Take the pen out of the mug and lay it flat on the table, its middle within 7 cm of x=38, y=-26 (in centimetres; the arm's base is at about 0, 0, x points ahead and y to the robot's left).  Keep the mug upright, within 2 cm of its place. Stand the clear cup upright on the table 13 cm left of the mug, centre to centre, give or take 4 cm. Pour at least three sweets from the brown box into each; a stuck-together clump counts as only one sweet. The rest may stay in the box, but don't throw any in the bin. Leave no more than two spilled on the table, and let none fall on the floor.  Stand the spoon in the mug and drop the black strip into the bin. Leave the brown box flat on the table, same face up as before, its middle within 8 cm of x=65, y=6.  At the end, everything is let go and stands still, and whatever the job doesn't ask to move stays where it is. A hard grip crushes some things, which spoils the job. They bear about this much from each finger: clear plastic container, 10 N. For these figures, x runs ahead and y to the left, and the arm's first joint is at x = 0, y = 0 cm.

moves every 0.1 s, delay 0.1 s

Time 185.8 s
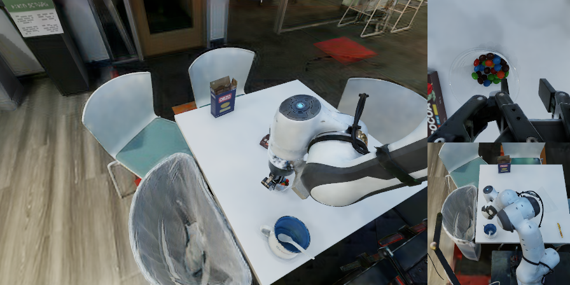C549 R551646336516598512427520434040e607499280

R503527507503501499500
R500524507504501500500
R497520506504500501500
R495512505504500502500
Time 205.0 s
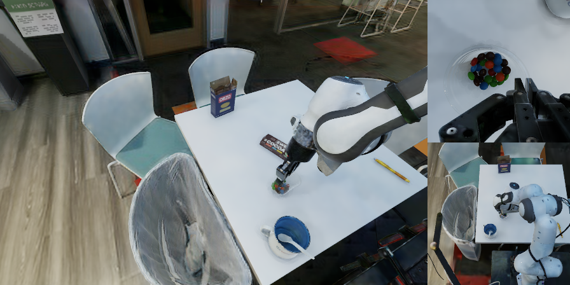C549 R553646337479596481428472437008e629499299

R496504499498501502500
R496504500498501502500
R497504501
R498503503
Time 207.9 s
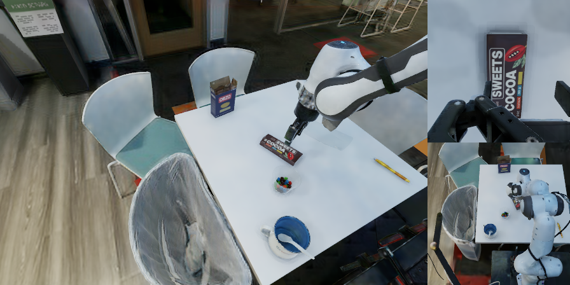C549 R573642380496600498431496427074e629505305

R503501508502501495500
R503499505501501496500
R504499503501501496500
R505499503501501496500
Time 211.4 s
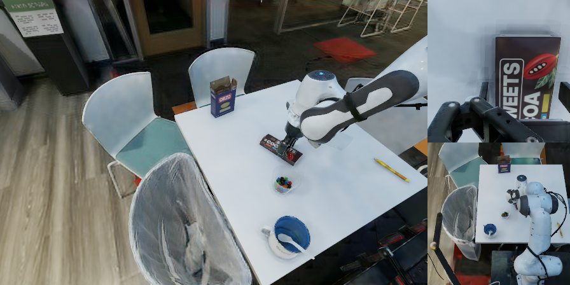C549 R573664383500600500431500428081e623519313

hold
R501499500500500500483
R501499500500500500483
R501499500500500500485
hold
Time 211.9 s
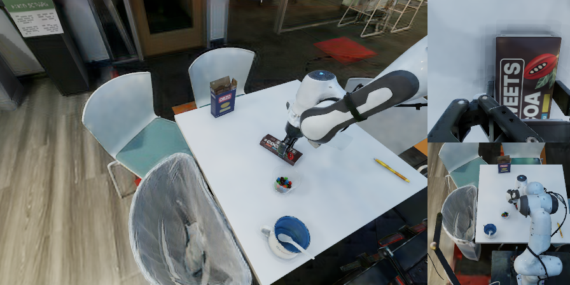C549 R573664383500600500431500428066e623519313

hold
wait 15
R500499499500500500507
R500499499500500500507
R500500499500500500506
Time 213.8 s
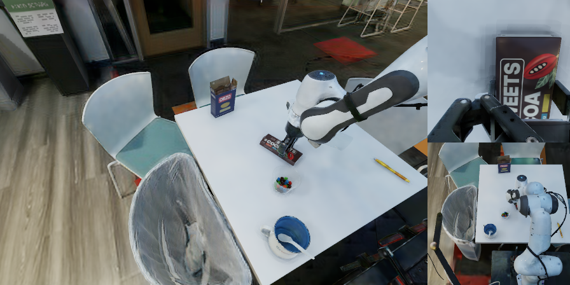C549 R573664383500600500431500428068e623519313

hold
hold
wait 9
R500499500500500500492
R500499500500500500492
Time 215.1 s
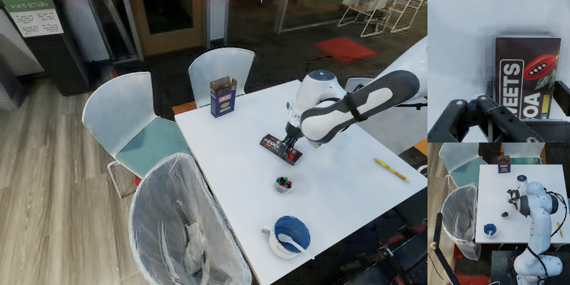C549 R573664383500600500431500428069e623519313

R500499500500500500493
hold
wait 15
R500500500500500500507
R500500500500500500507
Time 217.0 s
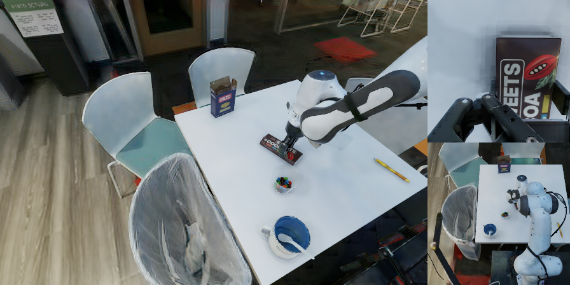C549 R573664383500600500431500428064e623519313

R500500500500500500506
hold
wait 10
R500500500500500500493
R500500500500500500493
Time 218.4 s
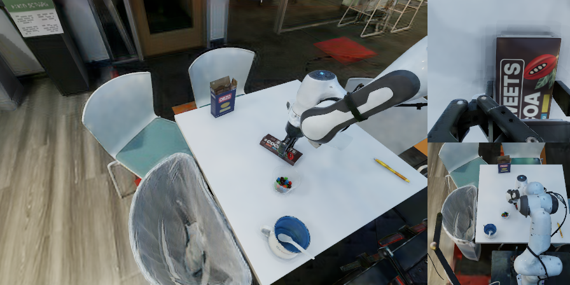C549 R573664383500600500431500428069e623519313

R500500500500500500495
hold
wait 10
R500501500500500500507
R500501500500500500507
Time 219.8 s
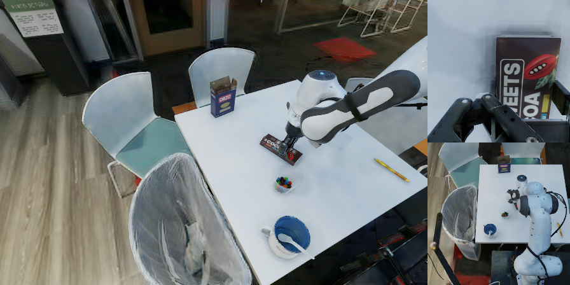C549 R573664383500600500431500428064e623519313

R500500500500500500505
hold
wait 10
R500500500500500500493
R500501500500500500493
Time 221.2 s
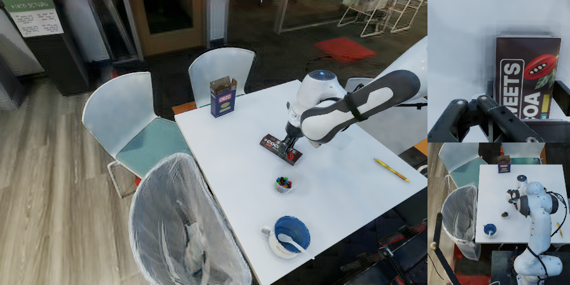C549 R573664383500600500431500428069e623519313

R500501500500500500495
hold
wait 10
R500501500500500500507
R500500500500500500507
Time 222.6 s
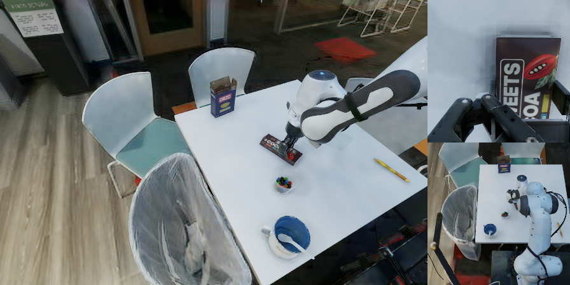C549 R573664383500600500431500428064e623519313

R500500500500500500505
hold
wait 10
R499500501500500500493
R499500501500500500493
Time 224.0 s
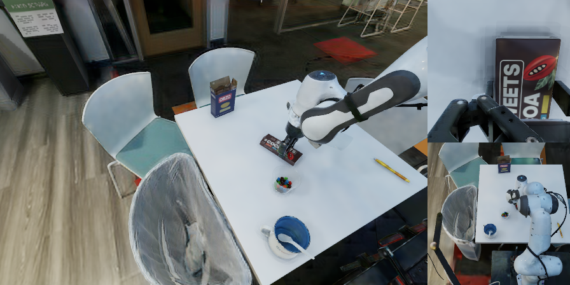C549 R573664383500600500431500428069e623519313

R499500501500500500494
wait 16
R500501500
R500502500
R500503500
R500503500
R500504500
R500505500
R501505500
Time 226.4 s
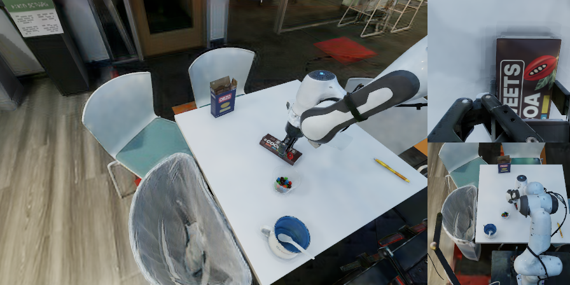C549 R573664383500600500431500428063e623519313

R501505500
R501505499
R501505499
R501505499
R501505499
R501505499
R501505499
R501505499
R501505499
R501505499
R501505499
R501506499
R501507499
R501509499
R501510499
R501510500
R501510499
R501510499
R501510500
R501510499
R501510499
R501510499
R501510499
R501510499
R501510499
R501512499
R501513500
R501514500
R501516499
R501516499
R501516500
R501516500
R501516500
R501516500
R501516500
R501516500
R501516500
R501516500
R501516500
R501518500
R501520500
R501522499
R501524499
R501523500
R501523500
R501523500
R501523499
R501523499
R501523499
R501523499
R501523499
R501523499
R501523499
R501525499
R501527499
R501529499
R501531499
R501531499
R501531499
R501531499
R501531499
R501531499
R501531499
R501530499
R501530499
R501530499
R501530499
R501521499
R501513499
R501505499
R501498499
R501499499
R501499499
R501499499
R501499499
R501499499
R501499499
R501499499
R501499499
R501498499499500500511
R501498499499500500511
R501493499499500500509
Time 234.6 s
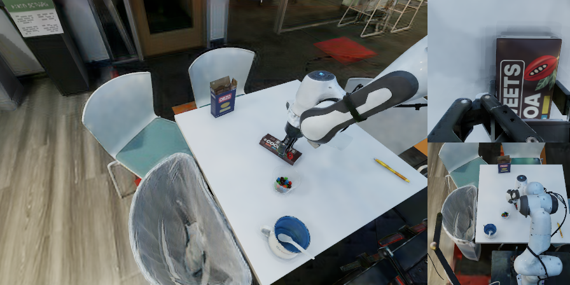C549 R573664383500600500431500428074e623519313

R501487500
R500472500
R500458499
R499441495500501500500
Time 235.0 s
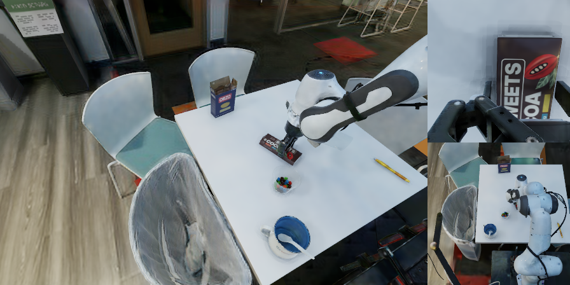C549 R573663384501600500431500428074e623518312

R498431490
R491434474501504498500
R487442458501507497500
R478456440503510495500
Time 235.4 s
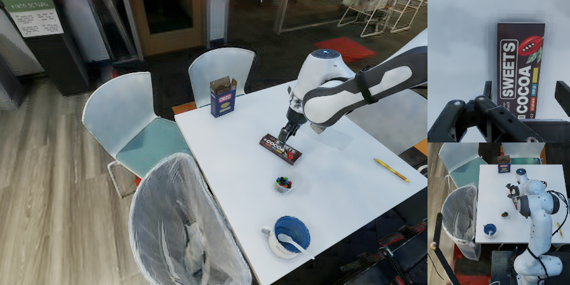C549 R569645383502600502429502430074e623509305

R474466430504512493500
R474473426505513491500
R475476426506513491500
R480481431506513491500
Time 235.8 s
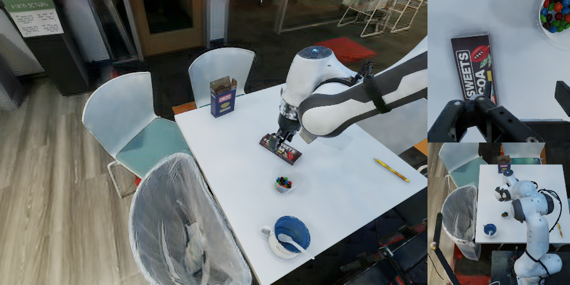C549 R556639364509599504421510439074e617502294

R484486436507513492500
R490494444506512493500
R495500450506511493500
R500504459505509495500
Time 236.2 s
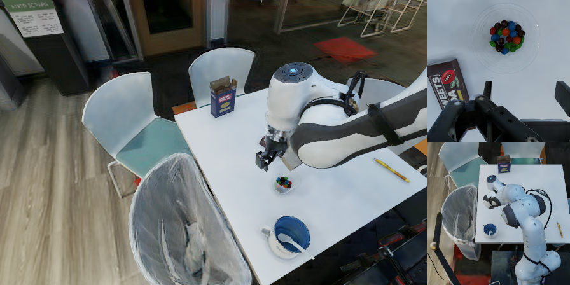C549 R548638348516598508416518449074e611499286

R503505467504508495500
R505504478503506497500
R506502485502504498500
R507500493
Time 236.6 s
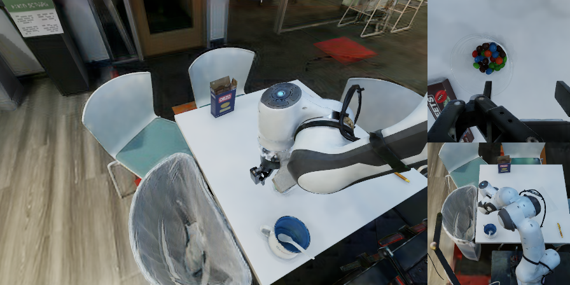C549 R546640338521597510413523456074e608499281

R508499496
R508498498
R508498498
R508498498
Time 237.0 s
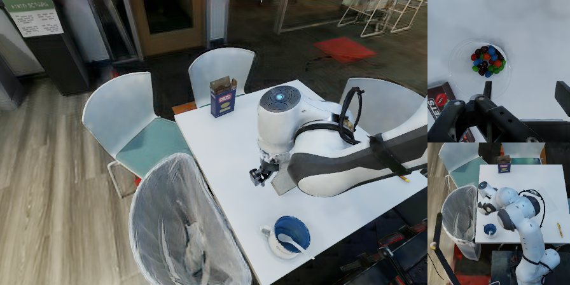C549 R546641337522597510413524457074e607499281

R507498497
R506498497
R504497497
R502496498
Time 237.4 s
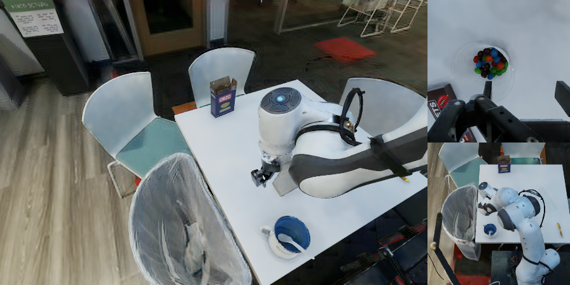C549 R548641337523597510413525457074e608499281

R501495499
R500496500
R500497500
hold
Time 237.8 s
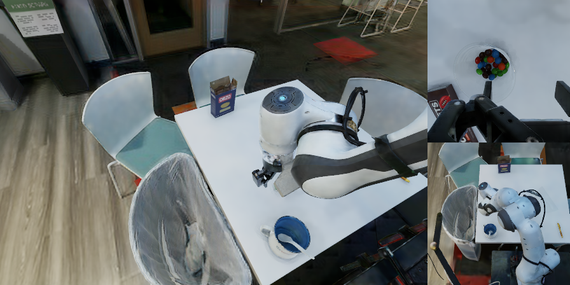C549 R548640336522597511413525457074e608498280

hold
R499502500
R499502501
R499502501
R499502501
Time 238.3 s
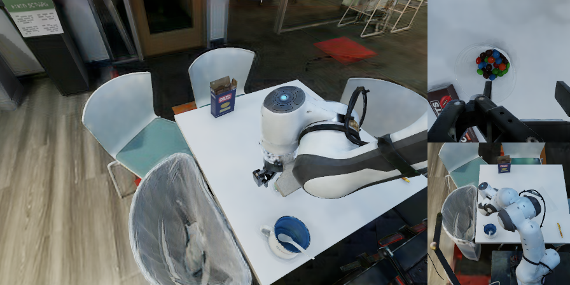C549 R548640336522597511413525457074e609498280

hold
hold
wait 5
R501505501500500499460
R503509502500500499460
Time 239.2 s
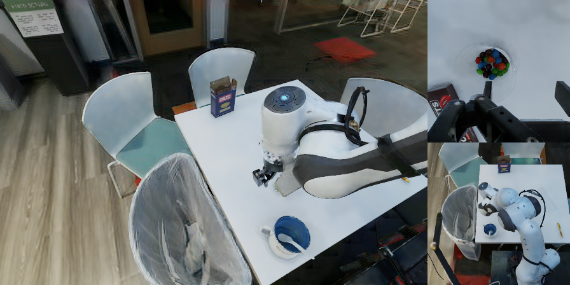C549 R548640336522597511413524457071e608498280

R504514503500500500460
R505517504500500500460
R506519503500500500469
R506519503500500500478
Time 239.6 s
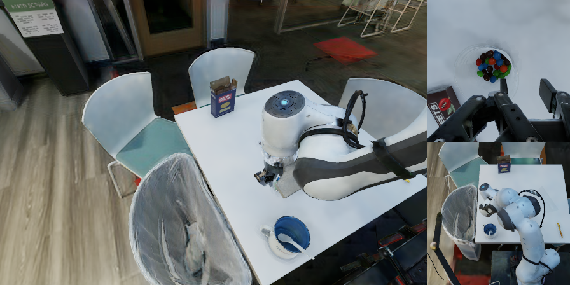C549 R550644337522597511413525457032e607500281

R505520503500500500488
R504519503
R503517503
R502515502
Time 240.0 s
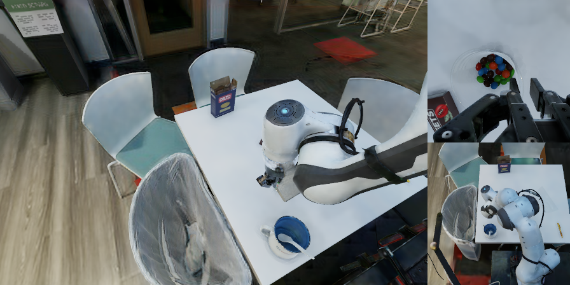C549 R552650338522597511414525456020e606502283

R501509502
R499505502
R498502502
R498500502
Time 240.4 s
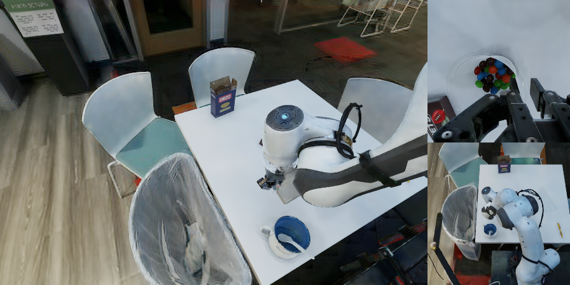C549 R552652338522597511414525456020e605503283

R498500502
R498500502
R498500502
R498500502
R498500502
